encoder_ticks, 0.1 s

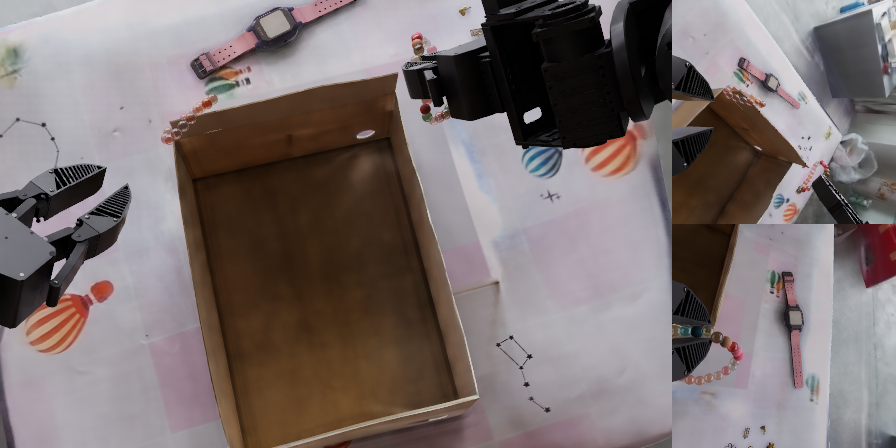R joints -45 -47 62 -102 -102 35 -44, 499 -127 199, 50 24 -83, 18 -97 -17, 10. L joints -62 73 -93 -112 61 9 -8, 451 171 247, 48 -65 -59, -80 -59 0, 22. Camera 156 61 966, 28 -9 -96, -29 -96 0
1541,1519,2752,889,886,2450,1548,10,1343,2881,991,773,2738,2149,1959,22

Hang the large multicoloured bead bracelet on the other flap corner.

1537,1555,2761,909,893,2446,1532,3,1343,2881,991,773,2738,2149,1959,23
